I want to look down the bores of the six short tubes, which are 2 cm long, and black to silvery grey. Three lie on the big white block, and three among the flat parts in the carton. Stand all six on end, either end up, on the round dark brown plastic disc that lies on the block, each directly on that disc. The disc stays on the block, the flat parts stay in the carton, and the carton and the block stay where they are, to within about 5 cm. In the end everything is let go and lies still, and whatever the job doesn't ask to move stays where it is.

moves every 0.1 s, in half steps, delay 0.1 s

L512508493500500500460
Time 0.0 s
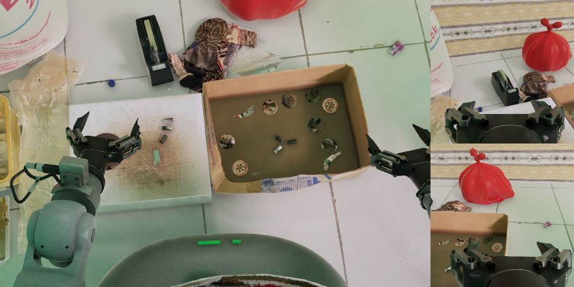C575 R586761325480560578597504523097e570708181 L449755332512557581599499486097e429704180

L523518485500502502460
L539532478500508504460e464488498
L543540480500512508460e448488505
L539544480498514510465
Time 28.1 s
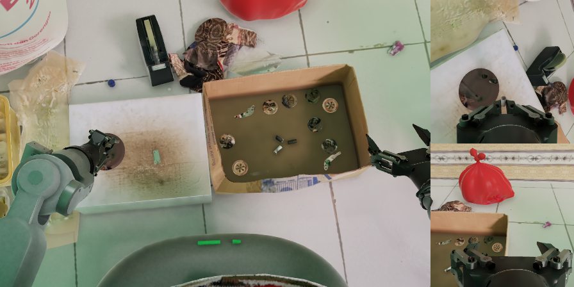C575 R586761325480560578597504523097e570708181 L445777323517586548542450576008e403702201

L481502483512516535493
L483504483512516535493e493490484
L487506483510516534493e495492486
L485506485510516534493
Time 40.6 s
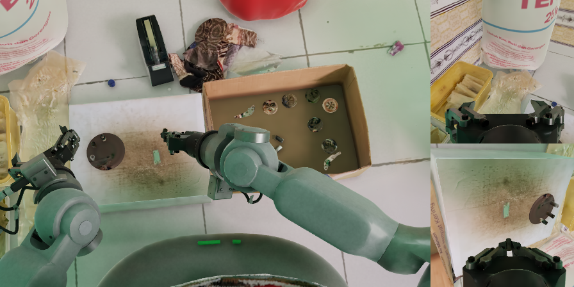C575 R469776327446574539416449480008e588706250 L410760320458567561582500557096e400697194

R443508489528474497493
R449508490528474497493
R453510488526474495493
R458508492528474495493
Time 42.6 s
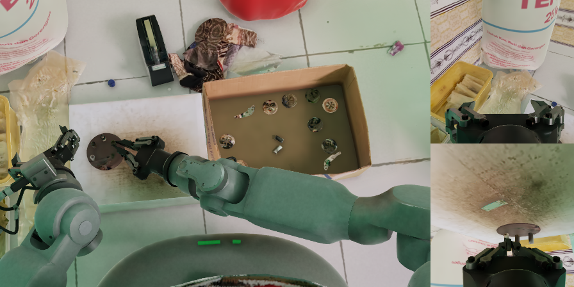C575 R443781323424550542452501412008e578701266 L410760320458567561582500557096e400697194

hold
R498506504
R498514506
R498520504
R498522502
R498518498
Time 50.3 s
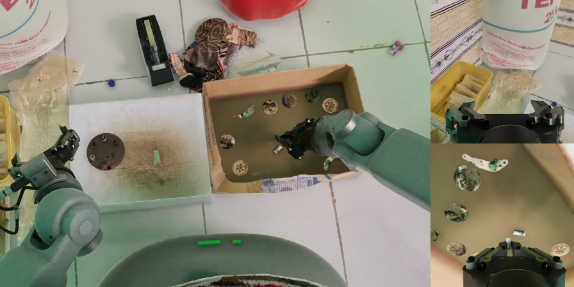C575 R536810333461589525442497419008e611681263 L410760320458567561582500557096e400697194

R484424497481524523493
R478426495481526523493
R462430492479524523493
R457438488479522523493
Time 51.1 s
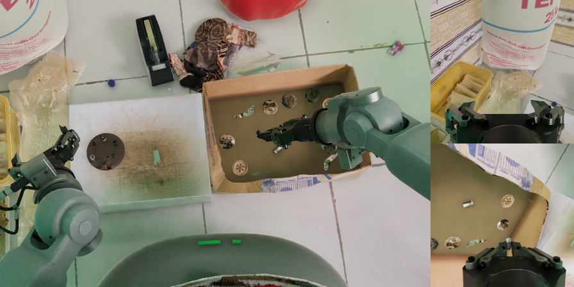C575 R521785328441579515426455450008e617679258 L410760320458567561582500557096e400697194

R454476492485512513493
R454478494485510513493e491496518
R443478489477516515493e487498523
R460488492484510509493
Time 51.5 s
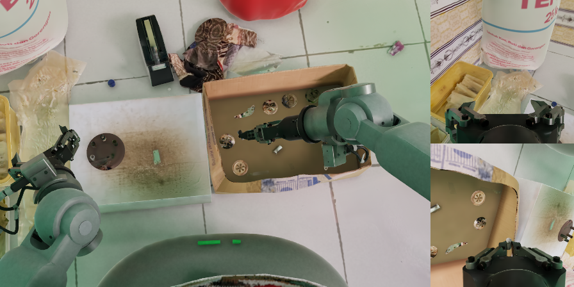C575 R511779326434574511427440467008e615681259 L410760320458567561582500557096e400697194

R455492486482510509493
R443486487475516513493
R453488490485510511493e485500519
R454488494483510511493e485496525
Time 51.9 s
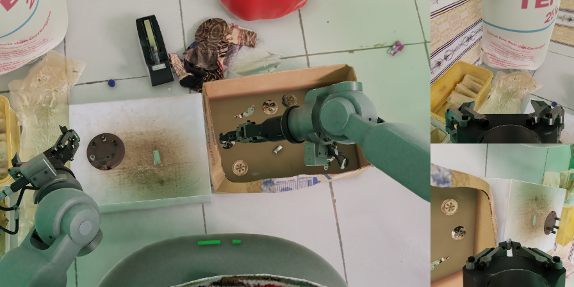C575 R500777324429570507430430482008e611683261 L410760320458567561582500557096e400697194

R445492489473514513493
R429494481469516514493
R425492484469518514493
R425490488469518514493e463518520
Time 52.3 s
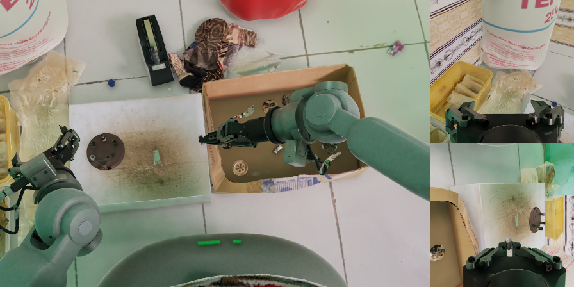C575 R489775322423564502436423504008e606685264 L410760320458567561582500557096e400697194

R427494490469518514493e461516522
R429500487469516512493
R429502483466516510493
R429502485466518510493
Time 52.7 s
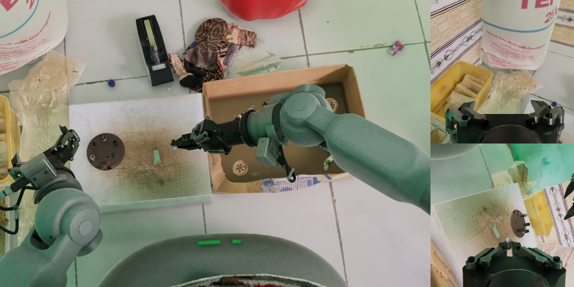C575 R474773319417556498446422531008e599689267 L410760320458567561582500557096e400697194

R427500492468518510493
R433504489468518510493
R435504491466520510493
R443506491466520508493
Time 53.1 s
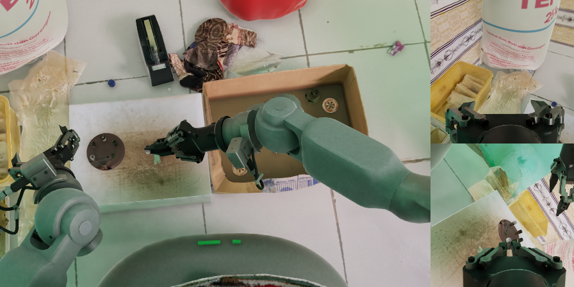C575 R461774317413550497457429555008e590695267 L410760320458567561582500557096e400697194

R448506493466518506493
R452506494466520506493
R456508496468520506493
R462508492468520506493
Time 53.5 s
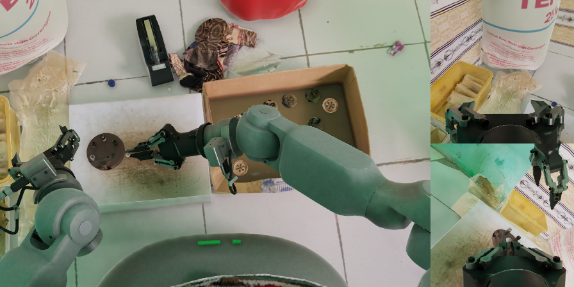C575 R451775315411545498470443577008e582700265 L410760320458567561582500557096e400697194

R464508496466522504493
R468508496466522504493
R468506496468522504493
R474508497468522502493
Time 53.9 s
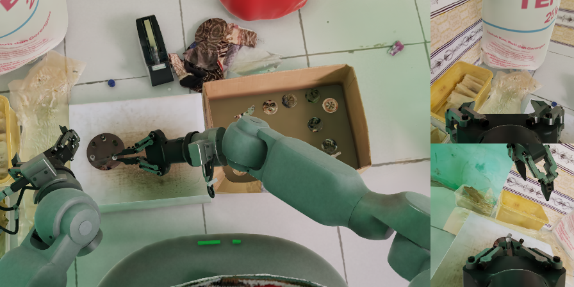C575 R444777314410543502484463592008e577704261 L410760320458567561582500557096e400697194

R476508495470520501493
R484504499482512501493
R488504499482512501493
R490506502478516501493
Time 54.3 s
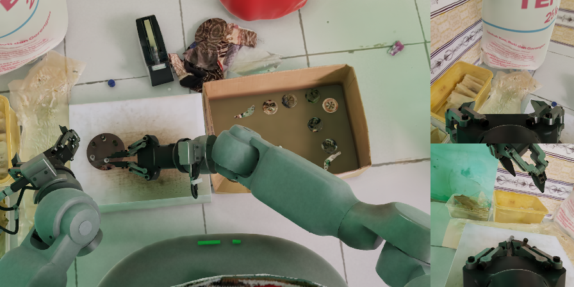C575 R440779314410543505496480598008e573707258 L410760320458567561582500557096e400697194

R490508496480516499493e494504494
R490508498482514499493e496502496
R492510496484512499493
R494512498484512499493
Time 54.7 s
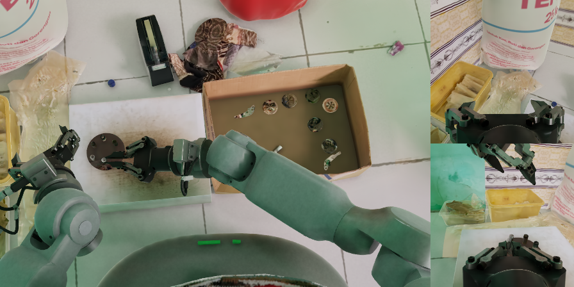C575 R438781313411545509507495600008e572708256 L410760320458567561582500557096e400697194

R496506500490508500493
R498498504
hold
hold
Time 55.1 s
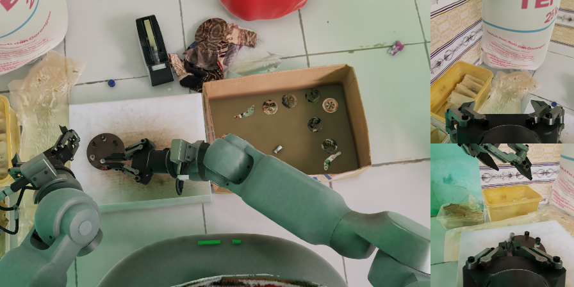C575 R438782313411545510511500599008e571709255 L410760320458567561582500557096e400697194

hold
R500506502
R500514504
R500514502
R500508500
R500502498502498500514
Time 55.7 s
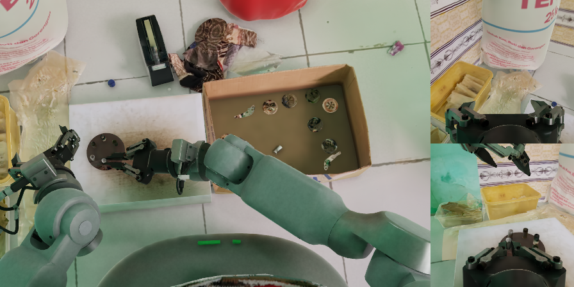C575 R438784314412545510512501599008e570709255 L410760320458567561582500557096e400697194

R500502498502498500514
R500502498500500500512e505492514
Re505492516
R514486497502496498500
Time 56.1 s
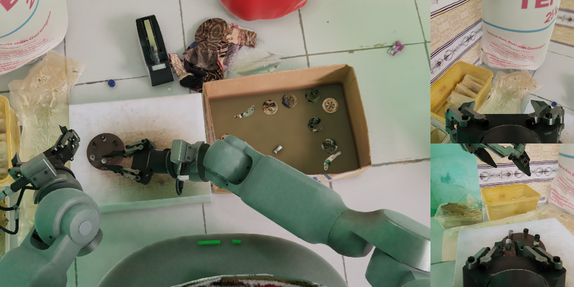C575 R438784314411545510512500599020e570709256 L410760320458567561582500557096e400697194

R524472499
R544460506508492500500
R561460509512488499500
R553472511512490497500
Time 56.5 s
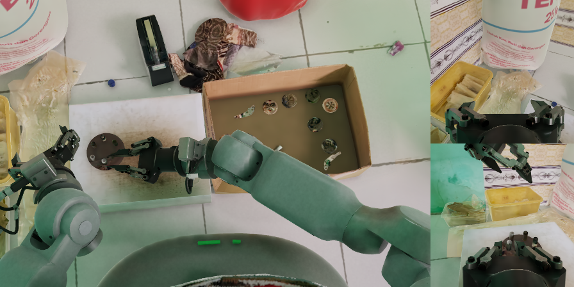C575 R443778313411545507507497600020e577706257 L410760320458567561582500557096e400697194

R554482507510490496500
R562484503510488496500
R573486510510490496500
R575492512510490496500
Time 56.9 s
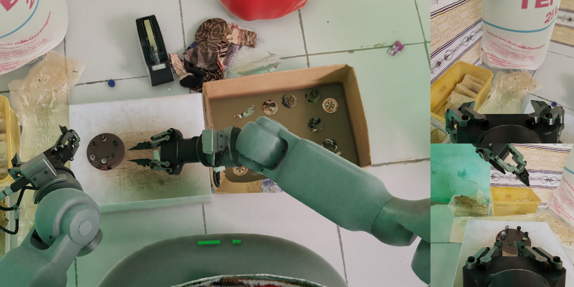C575 R455774315412547504499489599020e587702259 L410760320458567561582500557096e400697194

R575494510510490496500
R573496512508490494500
R573500512508490494500
R573502514508490494500e534482496
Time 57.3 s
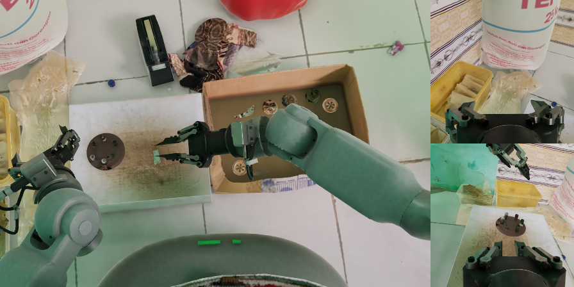C575 R469773317414551500490482598020e595697260 L410760320458567561582500557096e400697194

R575506512508492494500e532484492
R573504518508494494500
R575508516508492492500
R571508519506492492500
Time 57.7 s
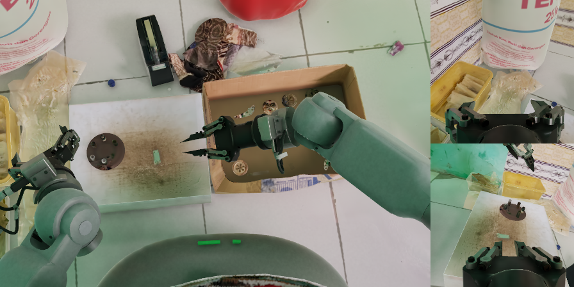C575 R483774319416555497482477596020e601693259 L410760320458567561582500557096e400697194

R573514514506492492500
R575518514506492492500
R573518514505492490500
R571520517505492490500
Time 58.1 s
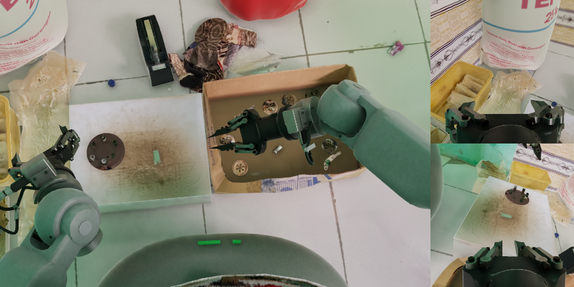C575 R497777322420560494473474593020e605689260 L410760320458567561582500557096e400697194

R569520517504492490500e508492502
R565522513504494490500e506494500
R561518517504494492500
R565522515503492488500
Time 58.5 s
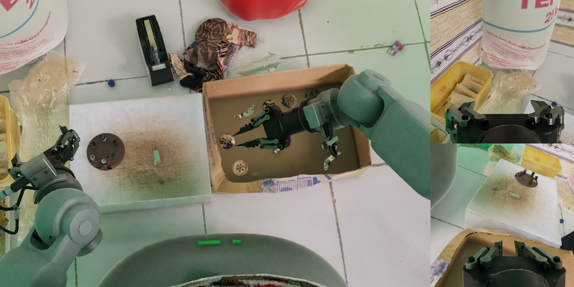C575 R510781324426566491465473590020e607687261 L410760320458567561582500557096e400697194

R551520516502496490500
R545522512502494490500
R553530509501490488500
R553532513501490486500
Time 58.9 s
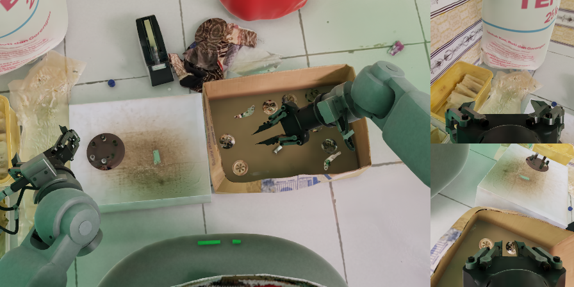C575 R522786326433573488457475587020e607686263 L410760320458567561582500557096e400697194

R547534512501490486500
R536534508501490486500
R532534508499492486500
R524534507499492486500
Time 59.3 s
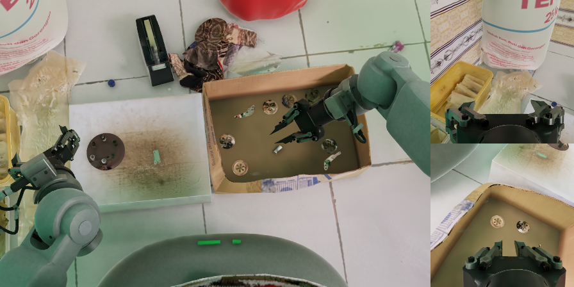C575 R532793328442580484448479583020e604685268 L410760320458567561582500557096e400697194

R520532507499490486500
R512530503497490486500
R510530504497492486500
R504530502497492486500
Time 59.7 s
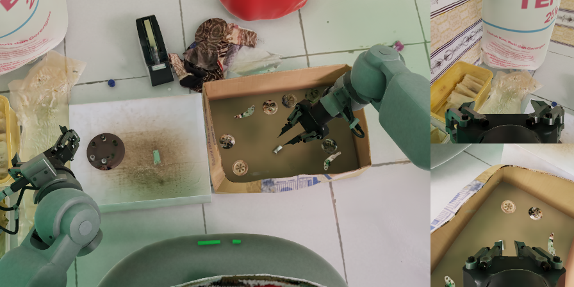C575 R537801329453586480441486579020e598685272 L410760320458567561582500557096e400697194

R502526502497492488500
R496514504498496492500
R498512502498496494500
R498512502498496492500
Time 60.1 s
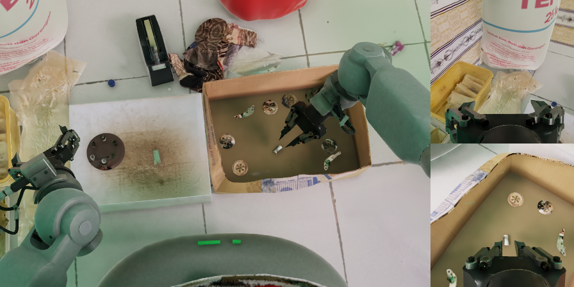C575 R539805328461589476436493577020e592686276 L410760320458567561582500557096e400697194

R496514502498496492500
R494506504
R496506504498498496500
R498510502498496494500
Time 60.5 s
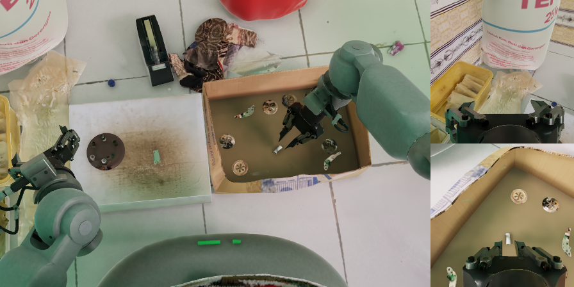C575 R539808328467590473434498575020e588687278 L410760320458567561582500557096e400697194

R492512504498494494500
R492506502
R494500506
R498498504
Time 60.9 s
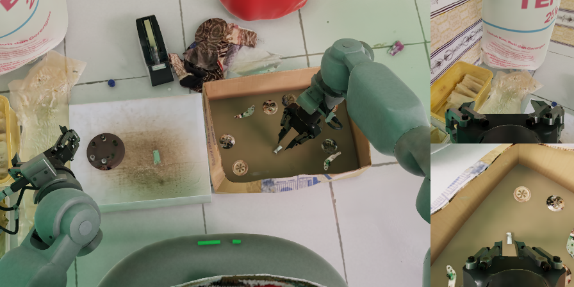C575 R539810328471591471432501573020e583687280 L410760320458567561582500557096e400697194

R498496504
R498496504
R498496504
R500498504
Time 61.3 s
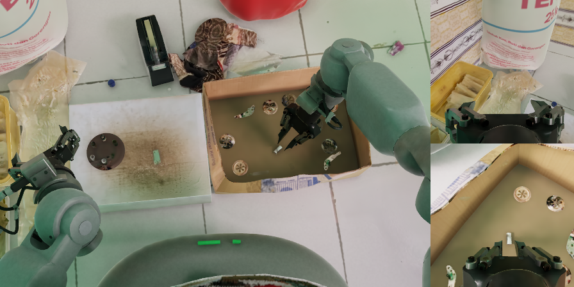C575 R539810328471591471432501573020e583687280 L410760320458567561582500557096e400697194

hold
hold
hold
R496506500500498500500
R494514498500496500500
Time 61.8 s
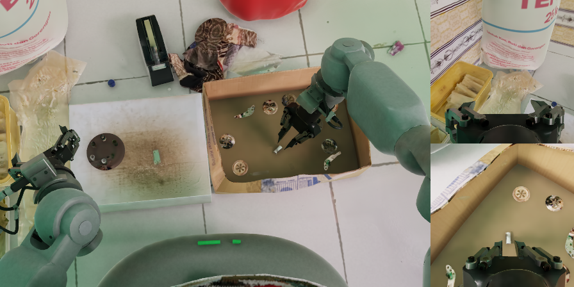C575 R539810328470591471432501573020e583687280 L410760320458567561582500557096e400697194

R490518495
R488520493
R492516490
R494512492
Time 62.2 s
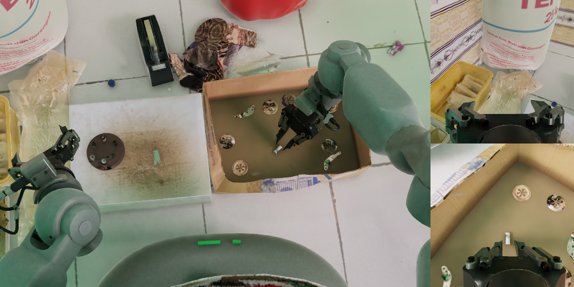C575 R538813328471591471431501572020e580688281 L410760320458567561582500557096e400697194

R496506496500498500479
R496506496500498500479
R496504496500500500487
R496502496500500500493
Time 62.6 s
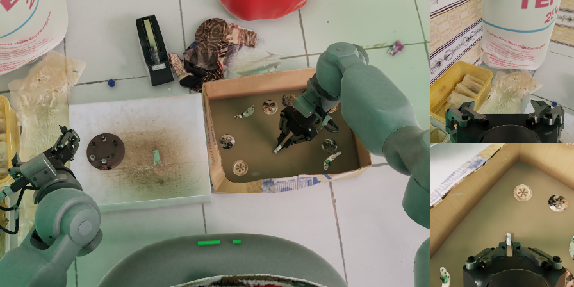C575 R537814327471591471430501572008e579688281 L410760320458567561582500557096e400697194

R498482498502498502493
R498464500504494504493
R498438502512486507493
R490422504521478511493
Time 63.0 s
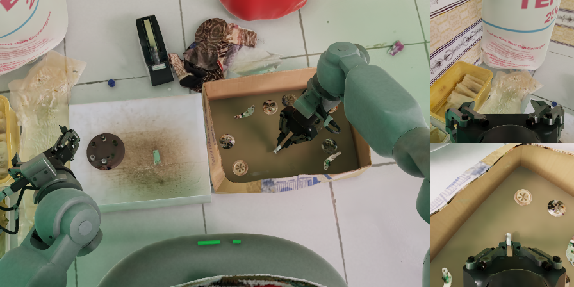C575 R537810327470591472428498570008e585686279 L410760320458567561582500557096e400697194

R476414501525472515493
R466414498525472515493
R448420493527472515493
R437428491527474515493
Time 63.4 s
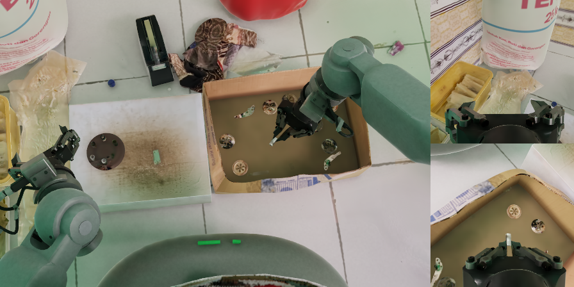C575 R531794328466592482418480553008e601680275 L410760320458567561582500557096e400697194

R431442487525476513493
R433454489525478513493
R445468491518484509493
R445476487516484509493e506492502
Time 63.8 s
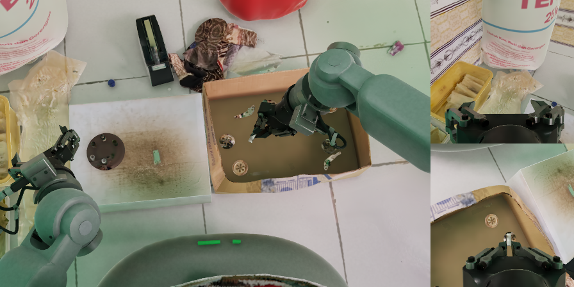C575 R518783327460591493413465535008e607677272 L410760320458567561582500557096e400697194

R437478489520482509493e502496502
R445482489518484507493
R441484487518484509493
R431486487523482511493
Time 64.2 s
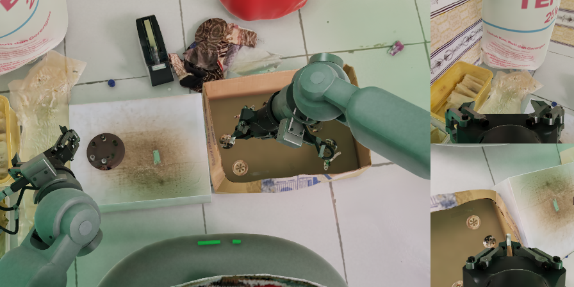C575 R508779326455589500412456520008e607677272 L410760320458567561582500557096e400697194

R437488485516484509493
R435490483516484507493
R429492489522482509493
R435492483518484509493
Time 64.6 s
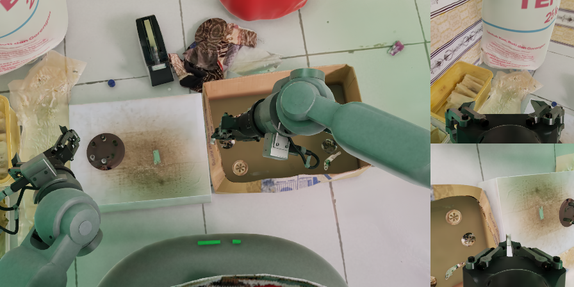C575 R496777325450586508414450502008e605679272 L410760320458567561582500557096e400697194

R437496483518484507493
R429496489524482509493
R437496483516486509493
R439500483518484507493
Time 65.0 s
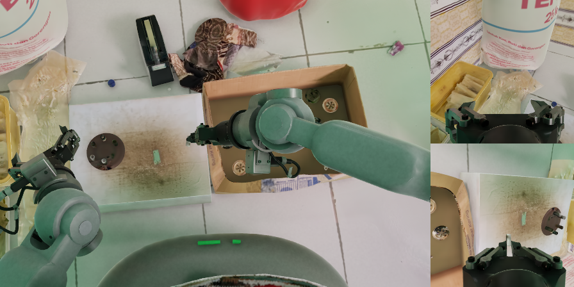C575 R483776323444581514417446485008e602682273 L410760320458567561582500557096e400697194

R431500491528480509493
R447502487516486507493
R455506484516486505493
R446504497526482507493
